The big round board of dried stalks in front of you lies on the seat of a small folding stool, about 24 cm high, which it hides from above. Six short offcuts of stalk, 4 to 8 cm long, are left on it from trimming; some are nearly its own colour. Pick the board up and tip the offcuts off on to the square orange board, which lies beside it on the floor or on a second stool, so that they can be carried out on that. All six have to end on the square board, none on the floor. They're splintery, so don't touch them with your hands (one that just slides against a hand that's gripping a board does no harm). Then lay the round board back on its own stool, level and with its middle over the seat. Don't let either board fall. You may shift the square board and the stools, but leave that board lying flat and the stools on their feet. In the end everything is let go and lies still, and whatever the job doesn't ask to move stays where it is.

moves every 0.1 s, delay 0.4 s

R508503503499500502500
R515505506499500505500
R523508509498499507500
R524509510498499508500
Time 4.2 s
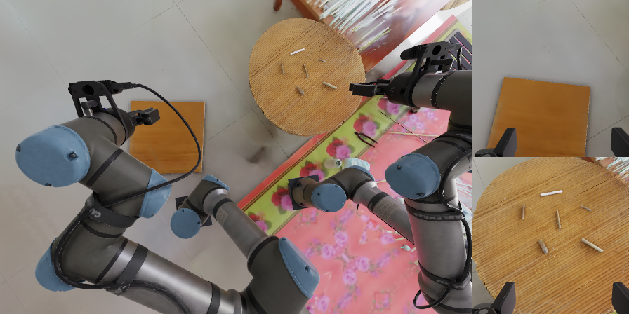C584 R607633315489587548598502518088 L440635291494587550599500513088

R538515515497499512500
R550518520496499516500
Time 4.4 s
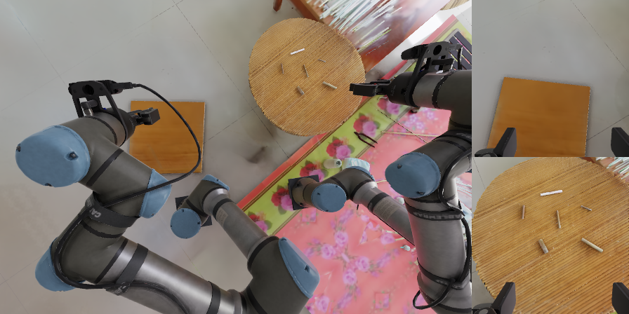C584 R609633316488587548598503518088 L440635291494587550599500513088

R563525525495498521500
R564527526494498523500
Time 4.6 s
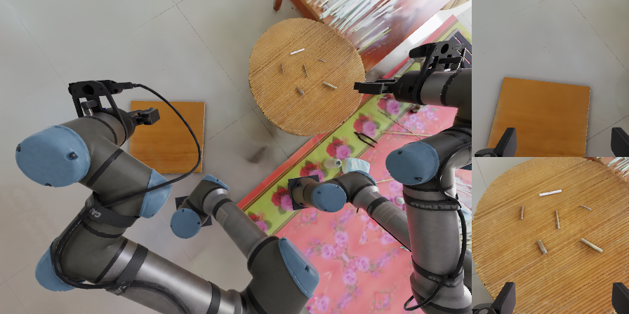C584 R613635317484587547598508519088 L440635291494587550599500513088

R565532526494498525494
R564532525493498525494
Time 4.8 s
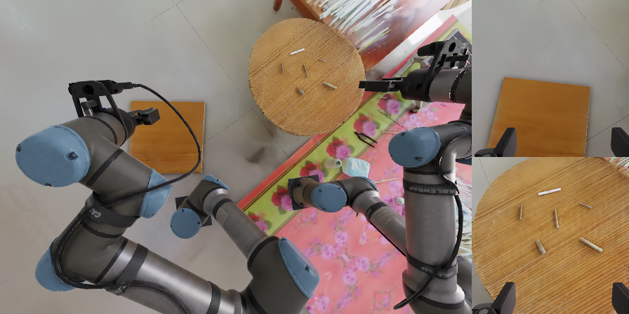C584 R620638320477586545597516519088 L440635291494587550599500513088

R563536525493498527491
R562538525493498528500
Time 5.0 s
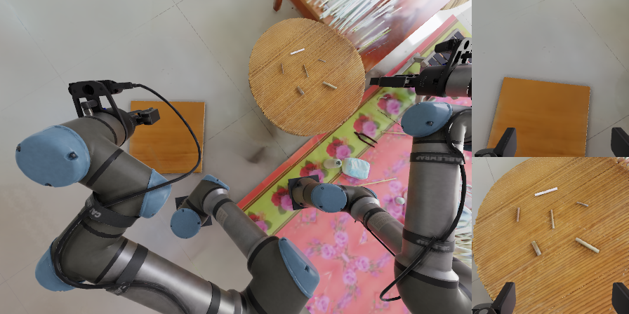C584 R631642324465584541594529520088 L440635291494587550599500513088

R558543524493498529494
R556545523492497530500
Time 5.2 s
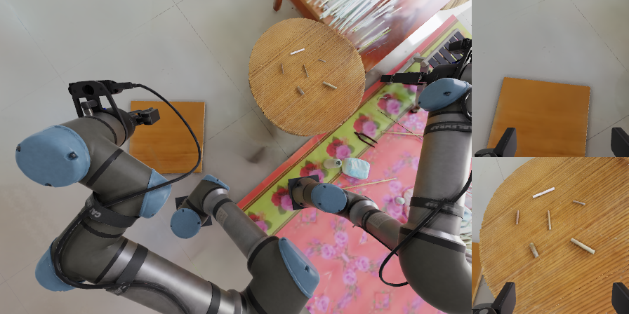C584 R642648329452579537588544519085 L440635291494587550599500513088

R550548521492497530495
R547549520492498530500
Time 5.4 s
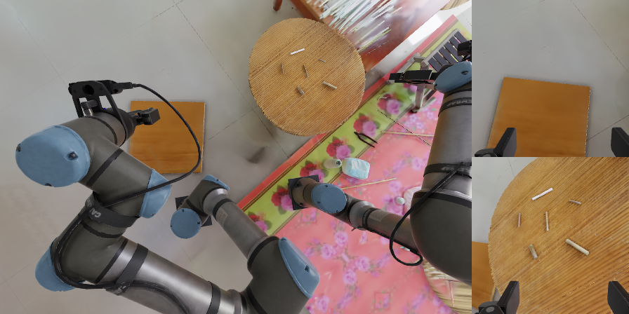C584 R654654333438571533578559518080 L440635291494587550599500513088

R539551517492498529494
R534552517492498529500
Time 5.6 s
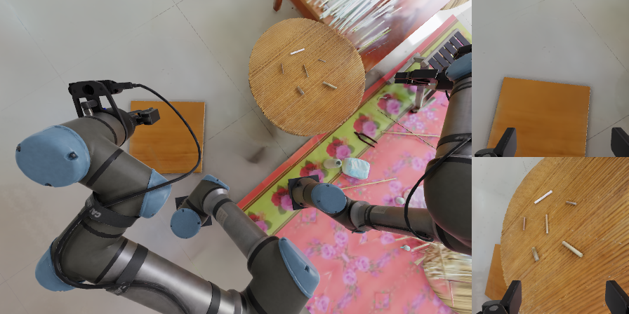C584 R664662337426560529566574516077 L440635291494587550599500513088

R524558515493498529491
R518562514493498529494
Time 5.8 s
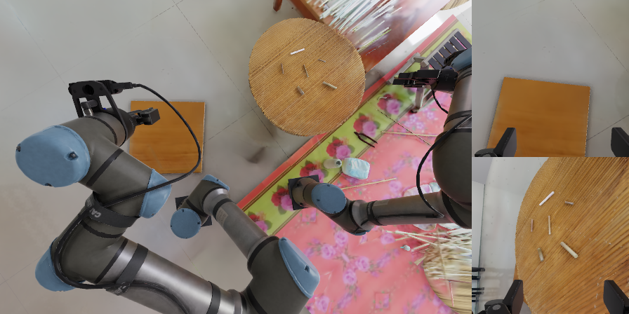C584 R673670341415546525550585513075 L440635291494587550599500513088

R503559511494498522489
R492552509496499516494
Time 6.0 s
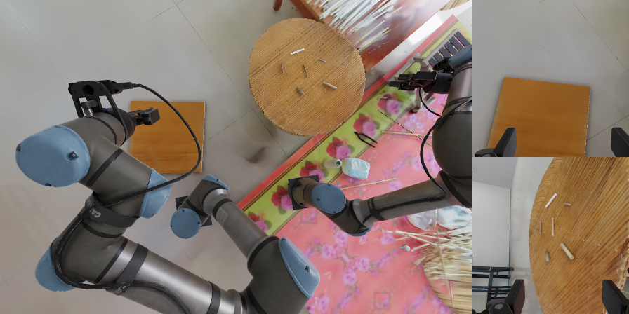C584 R680679344407531522534594509071 L440635291494587550599500513088

R484533506498499507491
R485519505499500504500
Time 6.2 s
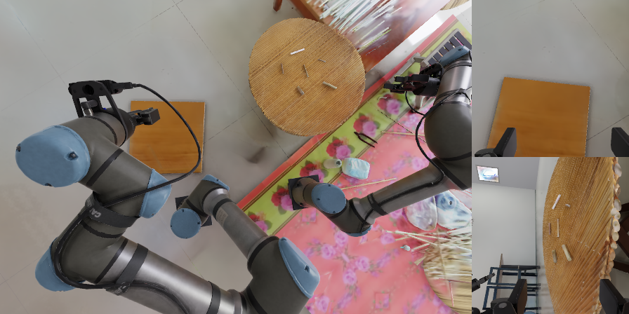C584 R684689347403515519516599505067 L440635291494587550599500513088

R491505502
R496501501
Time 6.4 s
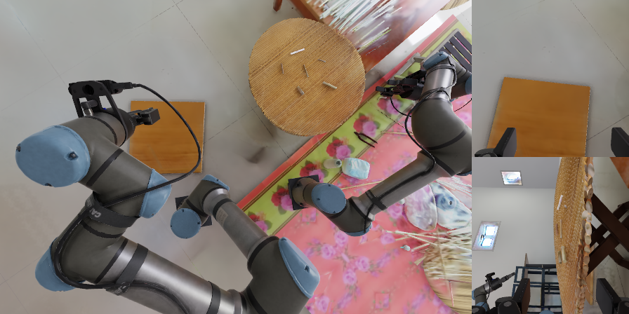C584 R685700349402502518502600501061 L440635291494587550599500513088

hold
hold
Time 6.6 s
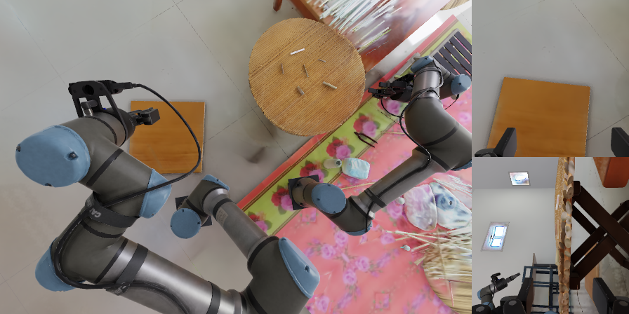C584 R682706350402497517497600500057 L440635291494587550599500513088

hold
R495500501
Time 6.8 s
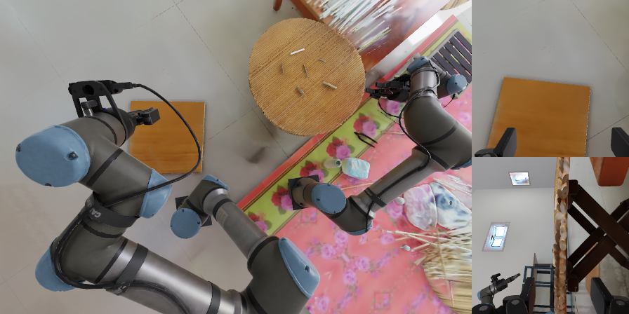C584 R680707350402497517497600499055 L440635291494587550599500513088

R490500502
R476500504
R467499506
R459499507
R460499508
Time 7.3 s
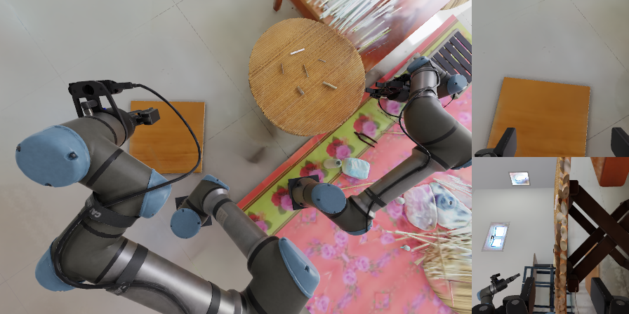C584 R679706350402497517497600500055 L440635291494587550599500513088

R469499506500500499483
R478499504500500499483
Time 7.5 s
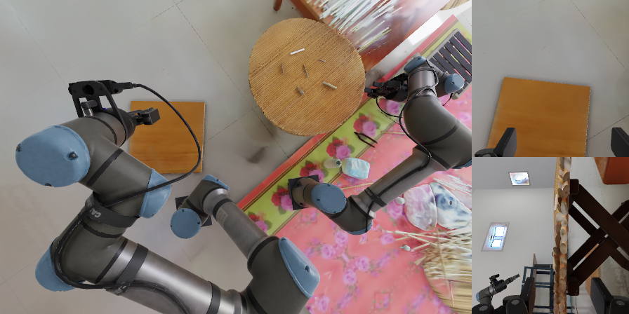C584 R675707351402497517497600500055 L440635291494587550599500513088

R490500501500500500460
R496500501500500500461
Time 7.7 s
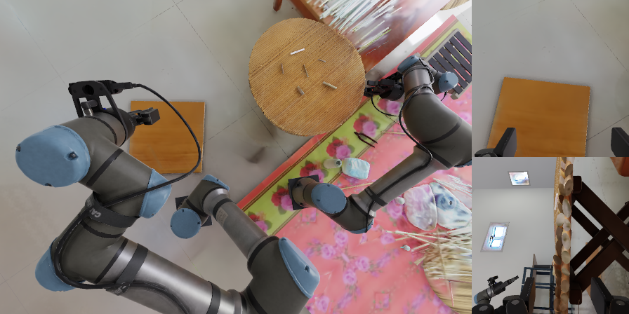C584 R668706352402497517497600500055 L440635291494587550599500513088

R500500500500500500464
R500501500500500500479
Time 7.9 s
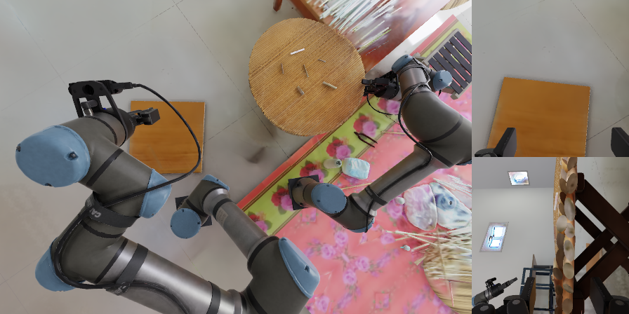C584 R662706353402498517497600500047 L440635291494587550599500513088

R500500500500500500485
R500500500500500500485
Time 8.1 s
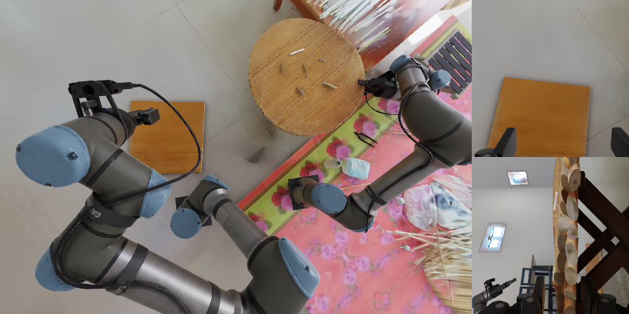C584 R660706354402498517497600500029 L440635291494587550599500513088

R500501500500500500485
hold
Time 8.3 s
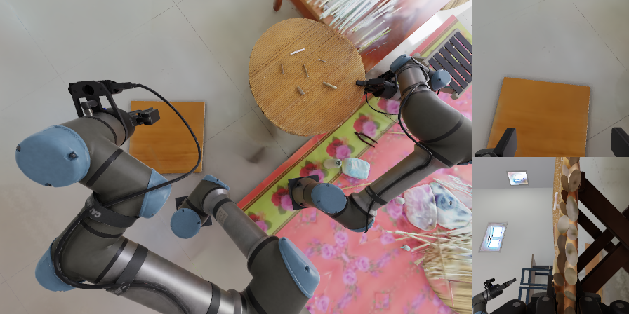C584 R660706354402498517498600500016 L440635291494587550599500513088

hold
hold
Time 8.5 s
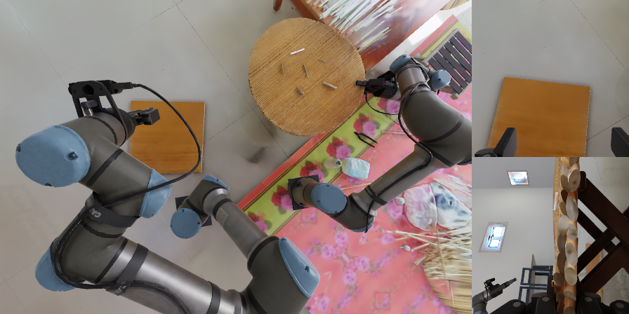C584 R660706354402498517498600500016 L440635291494587550599500513088

hold
hold
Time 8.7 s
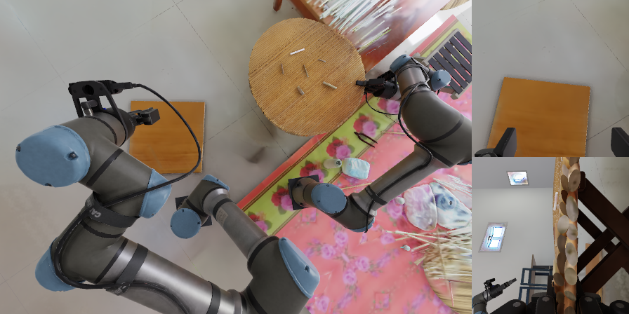C584 R660706354402498517498600500016 L440635291494587550599500513088

hold
hold
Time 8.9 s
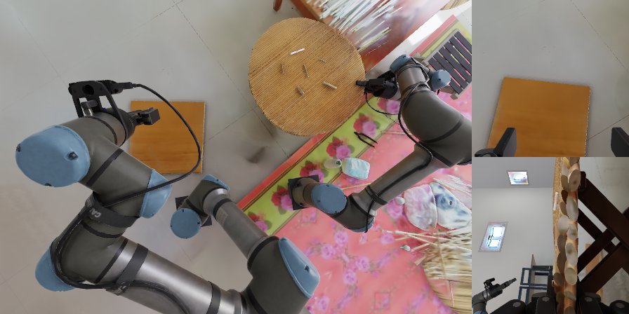C584 R660706354402498517498600500016 L440635291494587550599500513088

hold
R500495500
R500490500
R497477501
R495467503500499500490
R483456508500496500490
R474452512501493499490
R457454518501490498490
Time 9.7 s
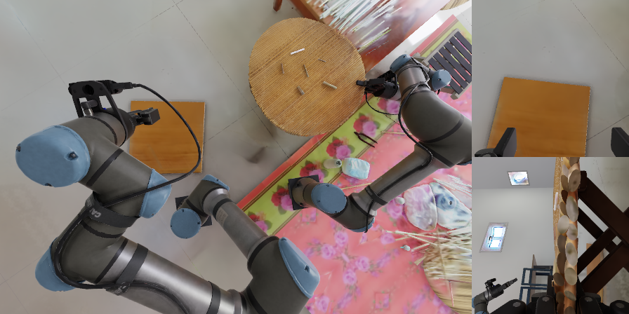C584 R660705353402497517497600499016 L440635291494587550599500513088

R449460521501489497490
R439470525501487497490
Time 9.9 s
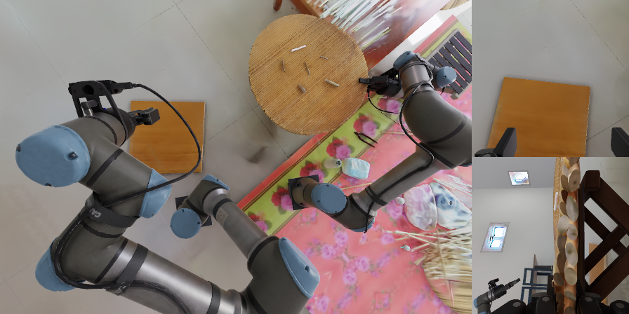C584 R659699354401497517497600499016 L440635291494587550599500513088

R437474525502487497490
R434481526502486496490
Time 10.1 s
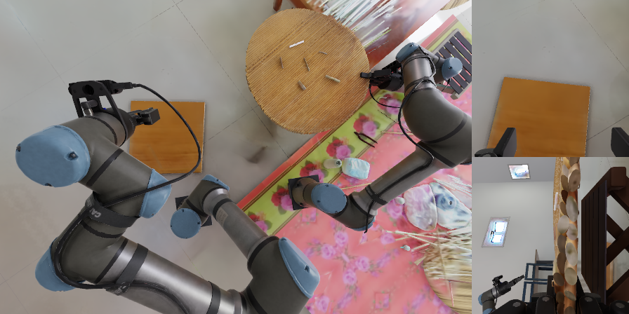C584 R654691357401498512498600499016 L440635291494587550599500513088

R432484524502486496490
R431487524503487496490
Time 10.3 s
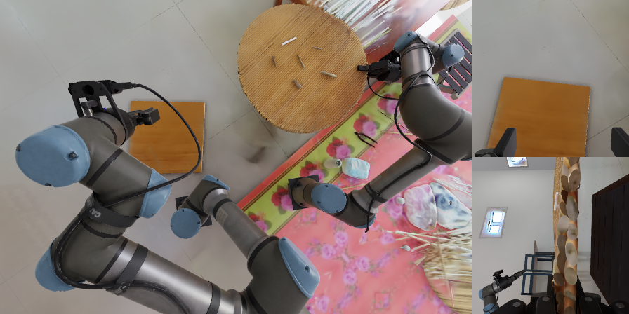C584 R644684361400499505499600500016 L440635291494587550599500513088

R430488523503487496490
R430493523502488496490
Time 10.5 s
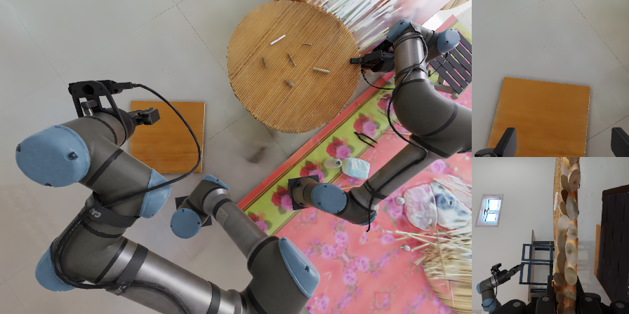C584 R633681365400501496501600501016 L440635291494587550599500513088

R430495523502487496490
R430500521503488497490
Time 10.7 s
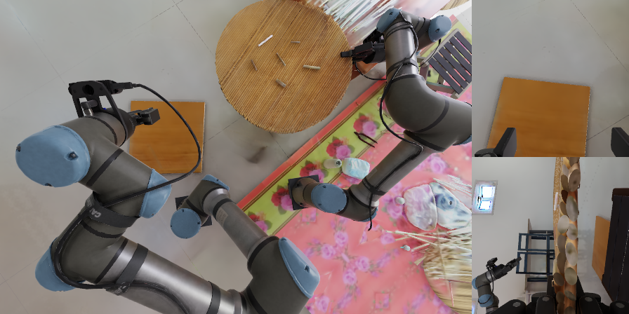C584 R620678370401504488504600502016 L440635291494587550599500513088

R429502521503488497490
R433506518502489498490
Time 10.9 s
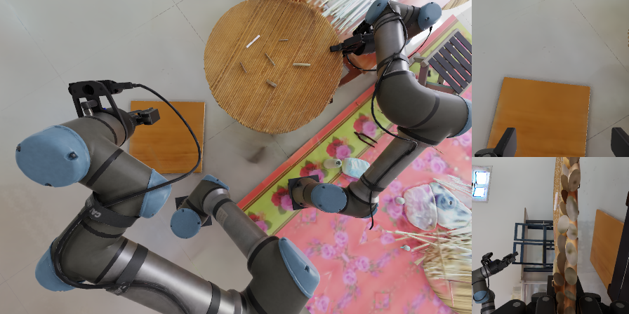C584 R608676374402507480506600504016 L440635291494587550599500513088

R437507518501490498490
R449509514501492499490
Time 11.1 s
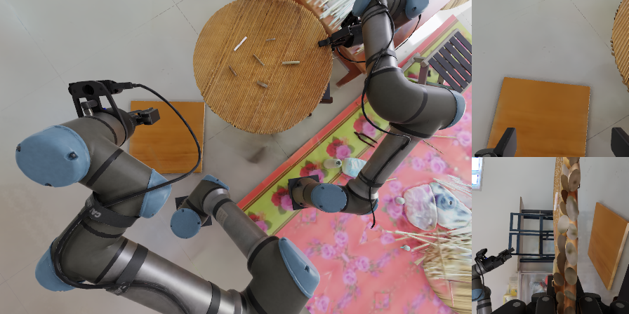C584 R595676378404509472508600506016 L440635291494587550599500513088

R457509511501494499490
R473507507500496500490
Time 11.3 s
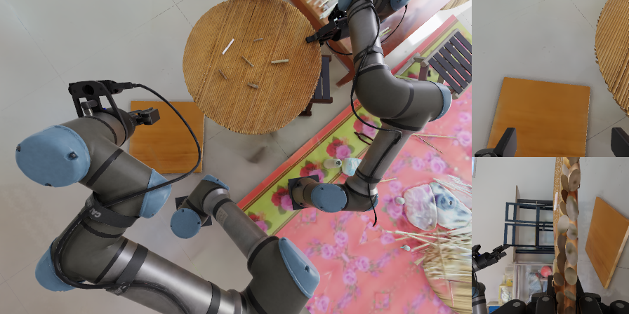C584 R583676382407511466509599508016 L440635291494587550599500513088

R481504505
R492501503
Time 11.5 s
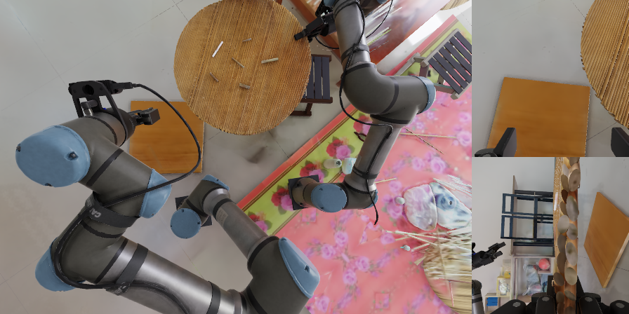C584 R572678385409513460509599510016 L440635291494587550599500513088

R496500501
hold
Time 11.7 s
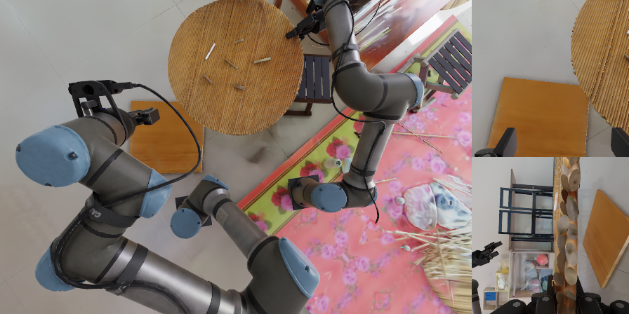C584 R565679386411513457510599511016 L440635291494587550599500513088

hold
hold
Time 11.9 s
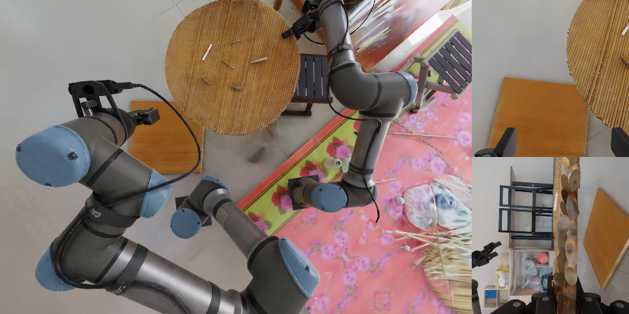C584 R562680387411513456509599510016 L440635291494587550599500513088

R495498500502500499490
R491497500503500498490
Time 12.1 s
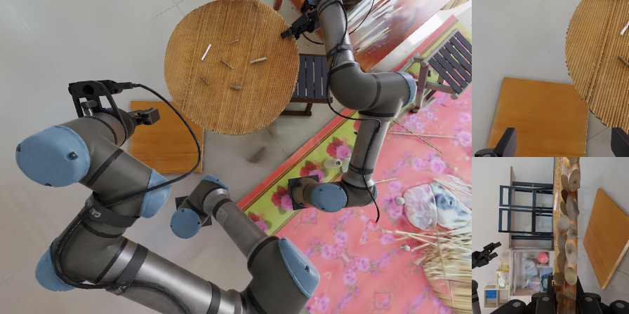C584 R562680387411513456509599510016 L440635291494587550599500513088

R474503502505500496490
R462509505506500496490
R443521508506501496490
R435527511506501496490
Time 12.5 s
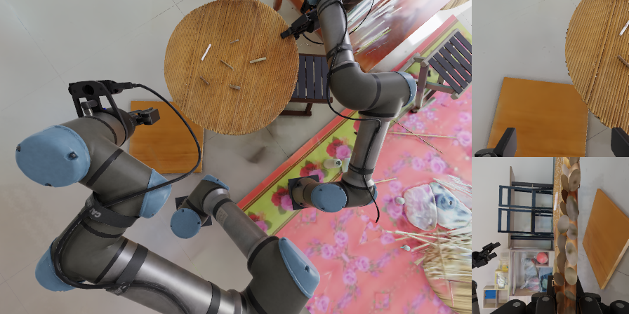C584 R561681387411514456510599511016 L440635291494587550599500513088

R429533511505502496490
R431534511506502496490
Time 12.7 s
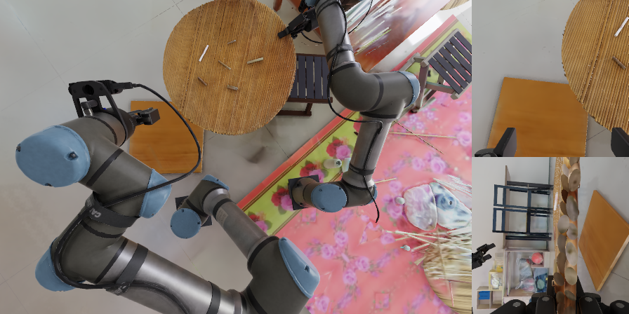C584 R556682388412517456512598514016 L440635291494587550599500513088

R440533507505503496490
R446531506506503496490
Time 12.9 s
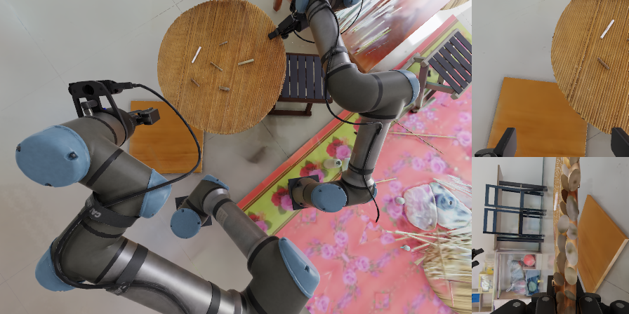C584 R546686389412521457515597518016 L440635291494587550599500513088

R461528501505502497490
R470525498505501497490
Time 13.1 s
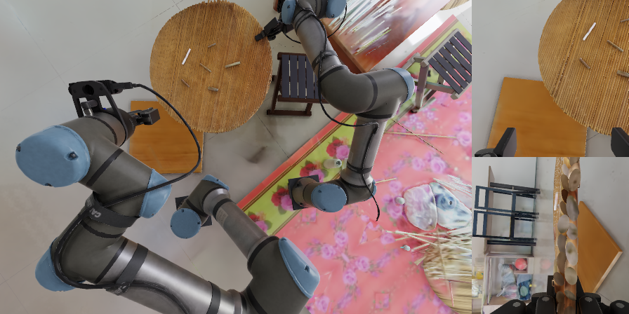C584 R533693392412525459518596521016 L440635291494587550599500513088

R483515494505500496490
R488507492505500496490
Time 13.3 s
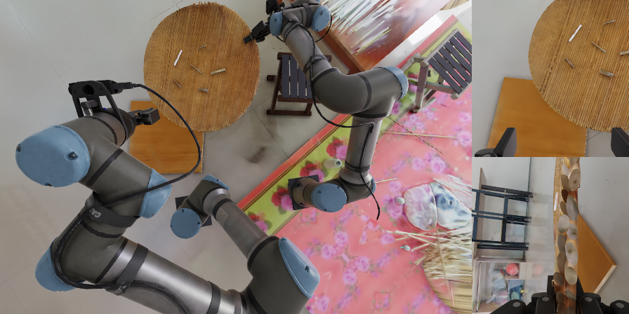C584 R523699393412529461521595524016 L440635291494587550599500513088

R493496492505500496490
R494486493504500498490
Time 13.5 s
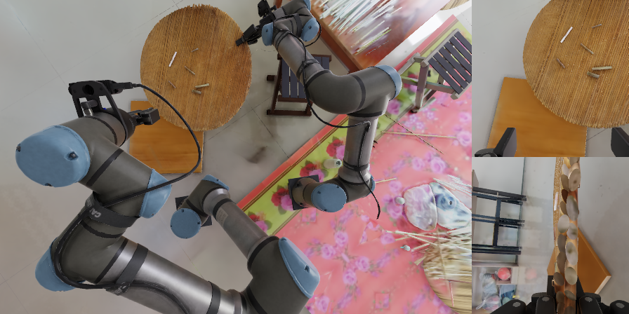C584 R516704393413532464523594527016 L440635291494587550599500513088

R495484495503500498490
R496484495503500499490
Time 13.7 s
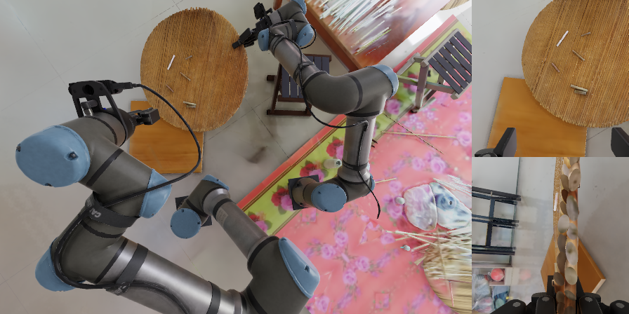C584 R513708392413535465526592529016 L440635291494587550599500513088

R496486496503500498490
R496485495503500499490
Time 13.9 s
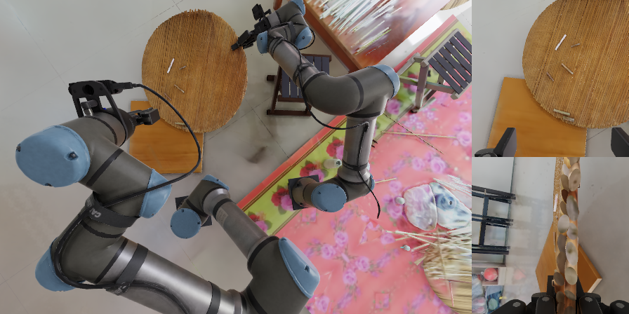C584 R512707391414538466528591532016 L440635291494587550599500513088

R495484495503500498490
R494482493504500498490
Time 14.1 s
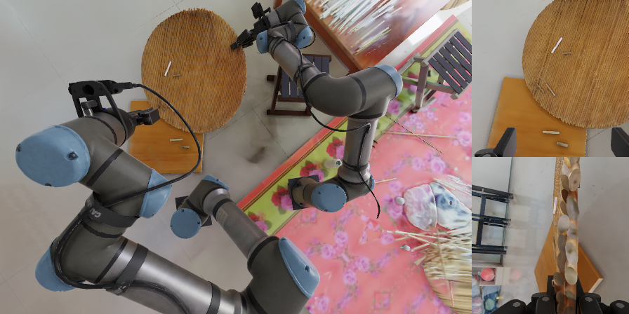C584 R511705390415540466529590533016 L440635291494587550599500513088

R494480493504500498490
R494480492504500498490
